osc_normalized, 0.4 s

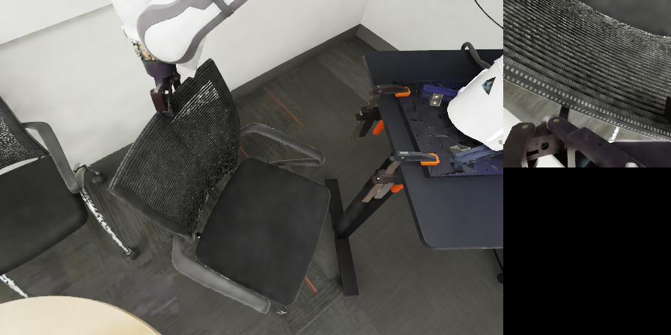R 745 -113 175, -2 3 -100, 15 99 2, 88. Camera 560 415 755, -2 -48 -87, -100 4 0

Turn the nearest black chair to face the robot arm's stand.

[-0.072, -0.121, -0.004, -0.006, 0.000, -0.141, -1.00]
